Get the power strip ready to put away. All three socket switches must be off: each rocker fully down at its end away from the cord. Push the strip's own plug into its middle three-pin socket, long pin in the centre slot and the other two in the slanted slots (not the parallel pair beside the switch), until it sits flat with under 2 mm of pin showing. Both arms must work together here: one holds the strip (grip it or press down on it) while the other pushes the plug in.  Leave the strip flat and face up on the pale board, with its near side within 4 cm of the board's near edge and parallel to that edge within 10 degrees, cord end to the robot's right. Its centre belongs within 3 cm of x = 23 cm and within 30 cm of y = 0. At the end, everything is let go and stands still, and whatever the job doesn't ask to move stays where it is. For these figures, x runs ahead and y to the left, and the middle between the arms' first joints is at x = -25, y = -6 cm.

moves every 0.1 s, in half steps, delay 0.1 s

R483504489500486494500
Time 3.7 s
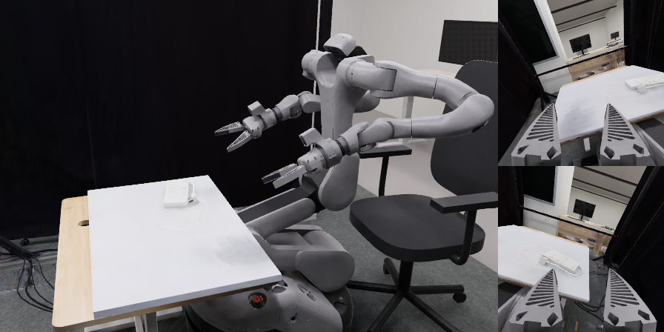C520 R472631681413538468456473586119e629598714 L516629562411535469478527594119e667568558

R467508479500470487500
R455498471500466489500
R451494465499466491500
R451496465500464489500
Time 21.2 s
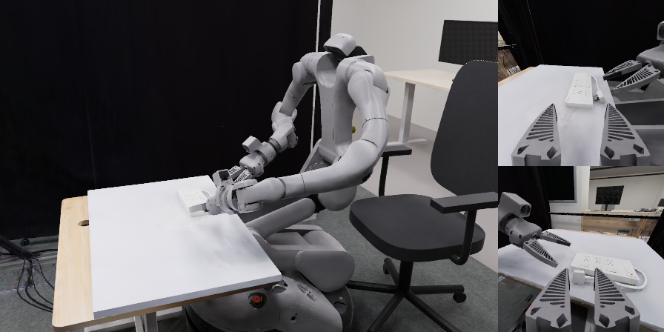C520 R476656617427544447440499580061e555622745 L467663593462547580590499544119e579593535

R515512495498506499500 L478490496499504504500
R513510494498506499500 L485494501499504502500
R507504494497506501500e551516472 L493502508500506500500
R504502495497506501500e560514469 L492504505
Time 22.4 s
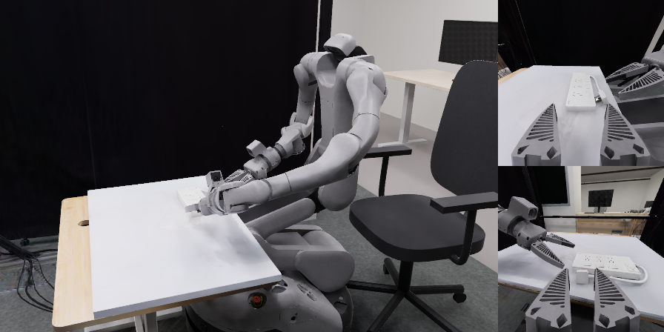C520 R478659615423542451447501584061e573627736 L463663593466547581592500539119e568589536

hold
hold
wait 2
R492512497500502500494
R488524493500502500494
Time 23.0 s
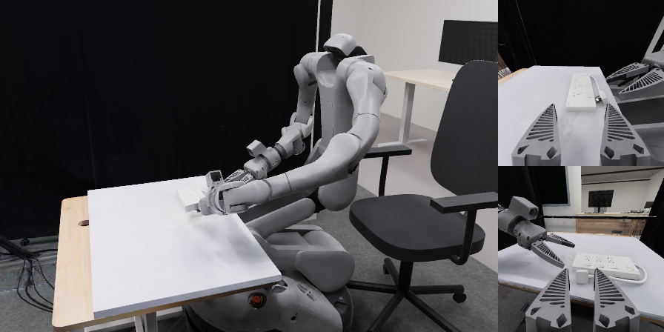C520 R478660615423542452447500585058e574628735 L463663593466547581592500539119e568589536

R492518493e530506475
R488512491e536506471
R493520491
R490518492
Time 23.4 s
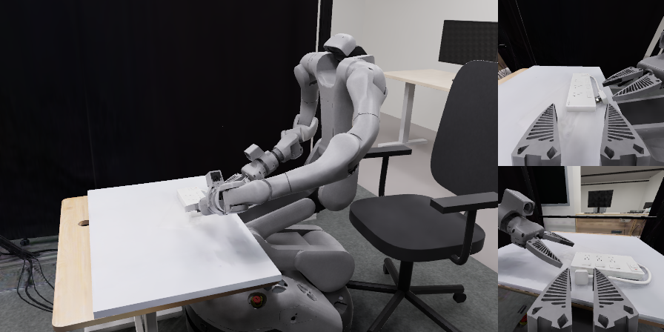C520 R476663614423542452447500585055e577628731 L463663593466547581592500539119e568589536

R489510496
R487502495e517504476
R488500493e522504474
R496510494
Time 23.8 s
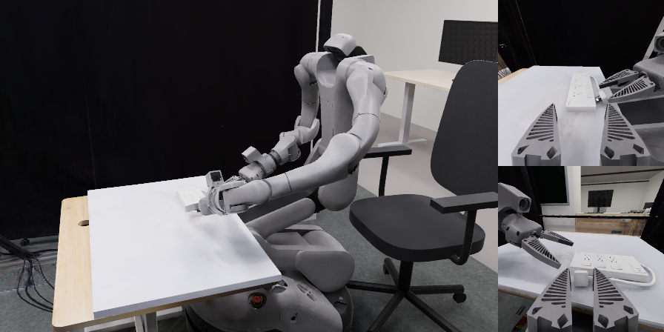C520 R474664612423541452447500585055e578629729 L463663593466547581592500539119e568589536

R493508495
R491504497
R491502497
R494500498500502500466e507502486
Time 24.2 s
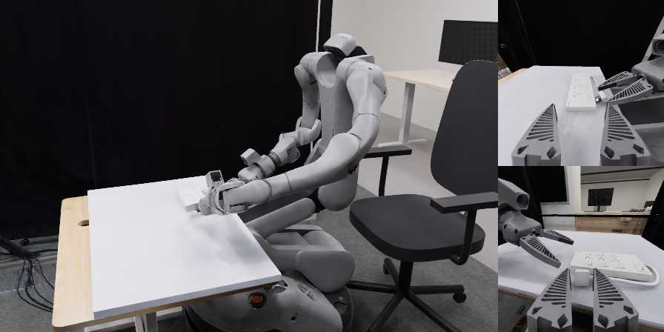C520 R473666612423542452447500585055e579630727 L463663593466547581592500539119e568589536

R496500499500502500466e509502488
R501502498501500498485
R500502500501500498487
R500502500500500500487
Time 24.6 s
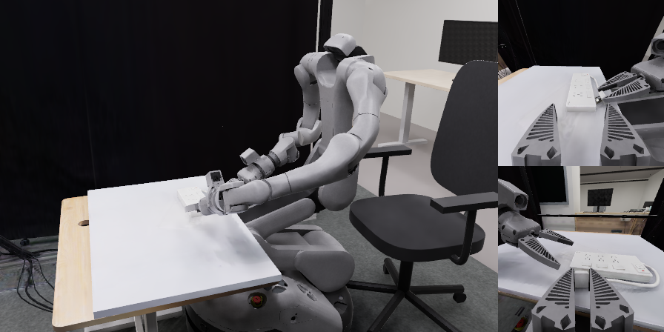C520 R472665612423542452447500585035e580630726 L463663593466547581592500539119e568589536

R500502500500500500487
hold
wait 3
R501480504
R501460509
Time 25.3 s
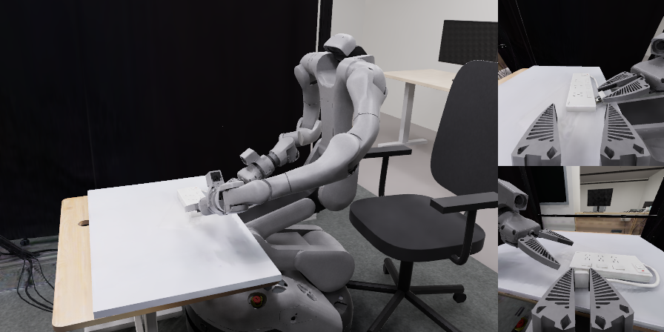C520 R472665612423542452447500585035e580630726 L463663593466547581592500539119e567589537

R500446513 L500512511
R500452513e515498493 L499522519
R499466508e519498490 L504522518e489496502
R501482503 L502520518e486492503
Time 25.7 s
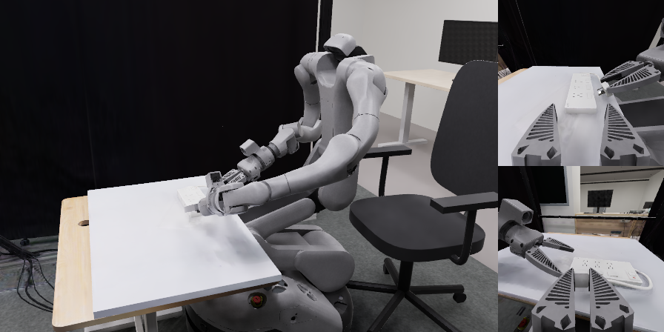C520 R472657614423542452447500585035e581630725 L464667597466547582592499539119e567590537

R499490502 L490506509
R497492501 L491506514
R497494501 L495510513
R497494501 L496510511500502500495
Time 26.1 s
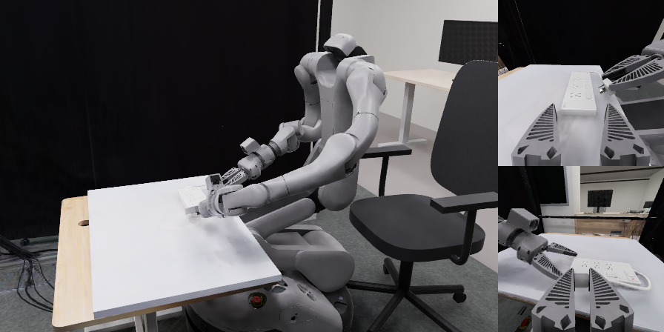C520 R473656614423543452447500585035e582630725 L462668600465546582592500539119e565589538

R497494501 L498508510497502501495
R497494501 L500506511
R498496499e512500491 L501508509e489490500
Re512500491 L502512505e487490502
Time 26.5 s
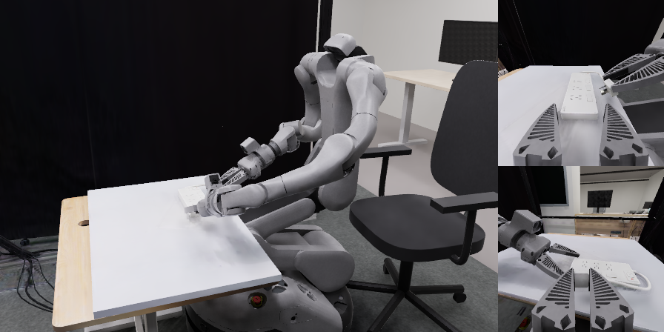C520 R472655614423542452447500585035e583629725 L462671603466547582592500538114e564590539

L492496497
L494500500
L497502501500500500460
L499500502500500500460
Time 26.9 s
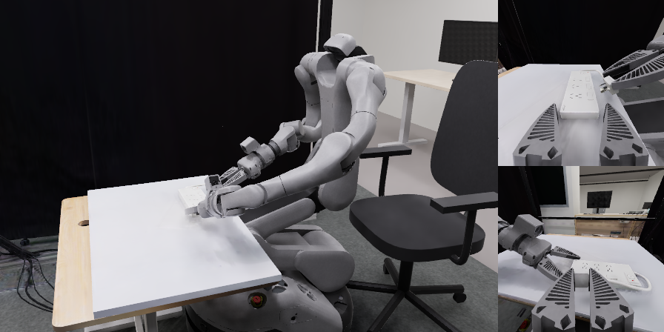C520 R472655614423542452448500585035e584629724 L461670602466547581592501539094e563589539

L502500501500500500476
L502500501500500500477
L500500500500500500477
hold
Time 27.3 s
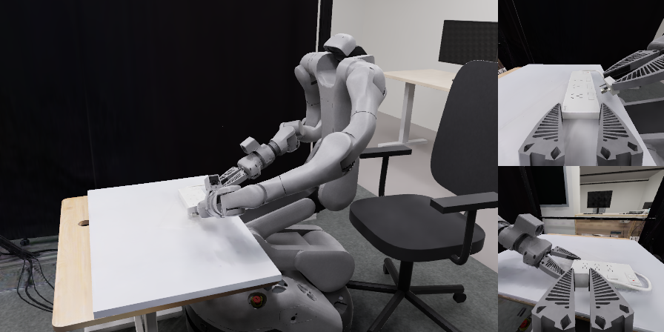C520 R472655614423542452447500585035e583630724 L461670602466547581592501539094e563589539

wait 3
R497496503507486494490 L508498503
R494492504512474490490 L513496505
R493484502516468491490 L514496503501502498490
R494484500516466491490 L512496502
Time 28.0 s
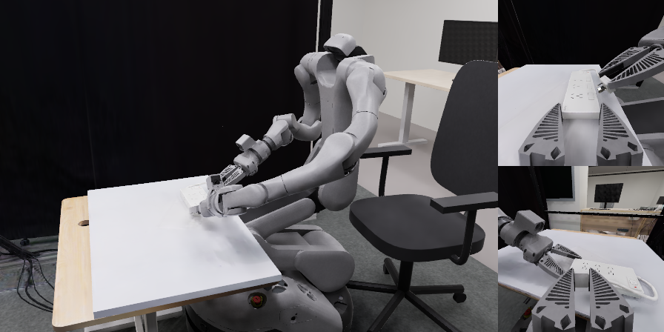C520 R471655615433550445436498577035e574631724 L463670603466547582593501538094e564589538

R491482501516466491490 L513496505
R491480501515466493490 L515498506
R491480501515466493490 L514498503
R489482502516466491490 L514498503e505490491
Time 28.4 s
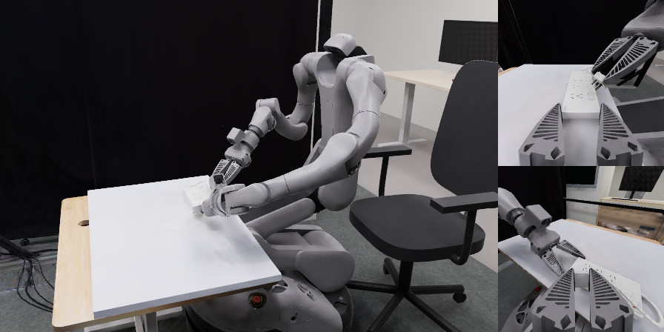C520 R471653616452561437419496558034e553630725 L466670604467547582593500537094e566588536

R486482503516466491490e332438551 L513498505500502500490e503488492
R469480514517468494490e339418556 L513496500
R464480517518470496490 L514496503
R474482512517468495490 L515500506
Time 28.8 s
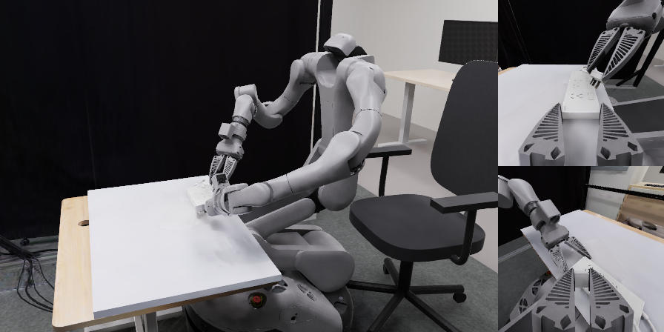C520 R470651616474572435407499536034e525618731 L468669605467547582593500537094e568587535

R479484510517468494490e391396530 L515502506
R471482509517470495490 L518502504
R461474507521476501490 L518502504500502500490
R464476504525478507490 L516502504
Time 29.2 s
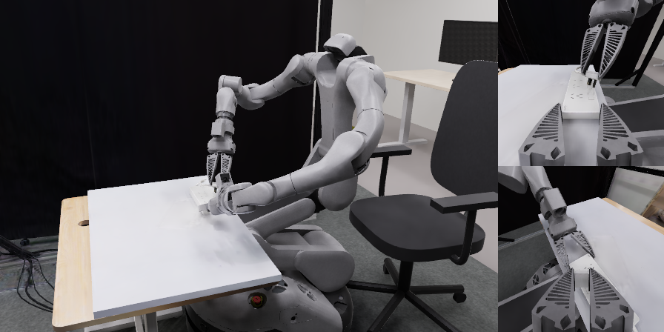C520 R471652617492580441401502516034e507602733 L470669606468547582593501536094e570586534

R473478499527478508490e417404453 L513502505
R474478495527478508490e422392452 L511502506
R465470491526478510490 L507502505
R464470487526478510490 L506502502
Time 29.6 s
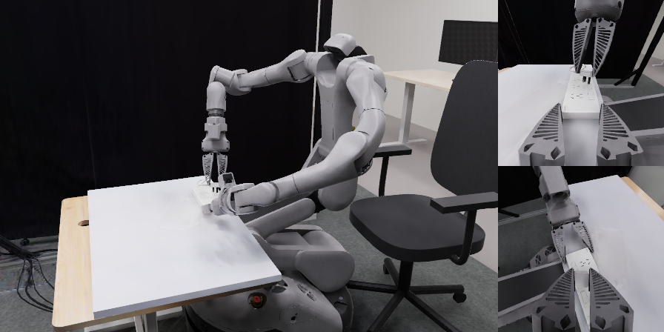C520 R468653619500592461400498497034e491583722 L472670607468547582593501536094e572586533

R476478489528478506490 L506502502
R479482488528476506490e463396427 L506502502
R480482484525476507490e473396424 L504502501e492494499
R475476482524476509490 Le491492501
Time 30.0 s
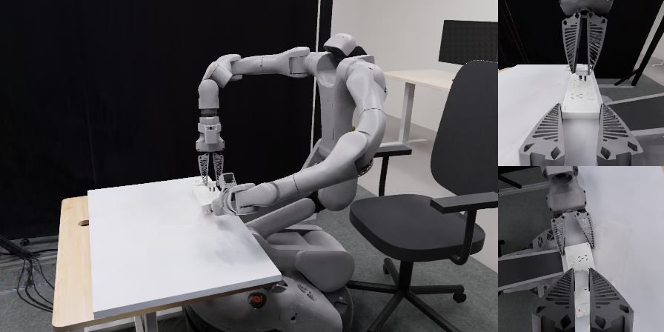C520 R466653620503598483402500481034e484566707 L473670607468546583593500536094e572586533

R478482484527474508490
R485488484528474506490
R489488483515484506490
R493488485503494503490
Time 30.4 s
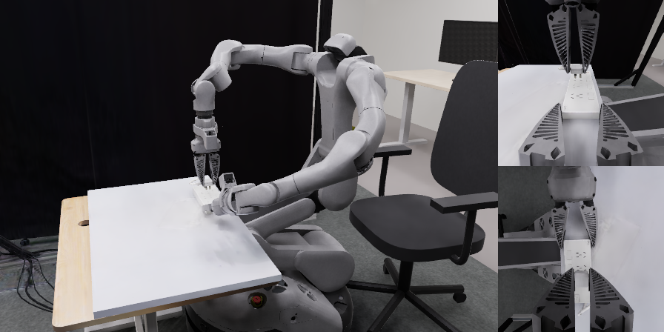C520 R464652618502600500406502466034e482554693 L473670607468547582593501536094e571586533

R495496496
R496498499
R496498499
R496500499
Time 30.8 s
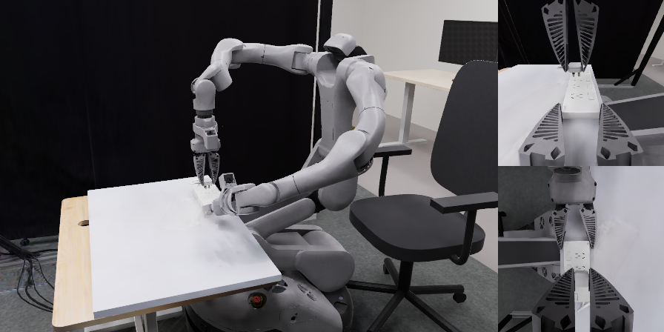C520 R463651618501600501406502466034e483553691 L473670607468547582593501536094e571585533

hold
hold
R498512499497498501490
R498520499496496501490
R501524503494496498490
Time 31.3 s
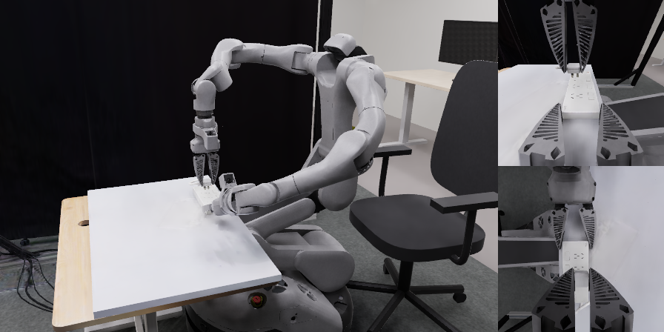C520 R463653617501600499407500464034e483554692 L473670607468547582593501536094e571585533

R501520503
R501516503498498499490
R502512501e500496506
R502512501e499492504
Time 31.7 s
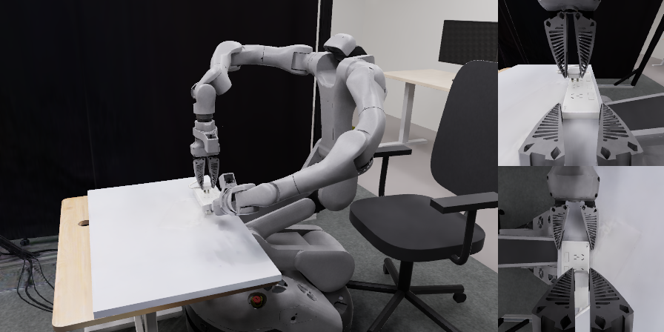C520 R463657618501600497407500462034e482556694 L473670607468547582593501536094e571585533

R503510499498500499490
R503506499
R506508502
R508510503
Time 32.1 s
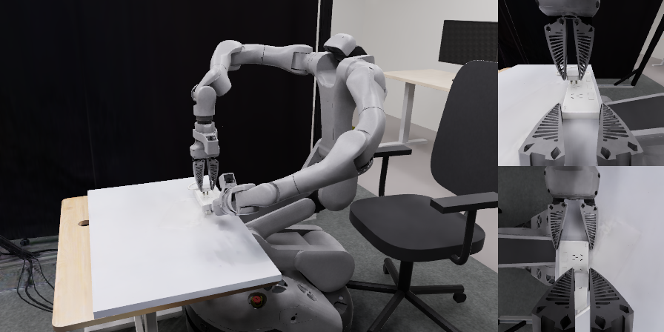C520 R462658617500600496408499462034e482555695 L473670607468547582593501536094e571585533

R508508503
R506504502
R506504502
R506504502
R506502502
